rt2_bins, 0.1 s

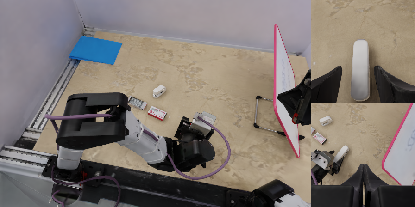R 175 -228 359, 85 31 -43, 35 -94 0, 0. L 218 -78 56, 94 -21 -28, -24 -97 -8, 52. Camera -123 1 711, 54 10 -84, 18 -98 0

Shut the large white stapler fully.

0 128 128 128 128 128 128 255 128 136 128 133 134 125 104
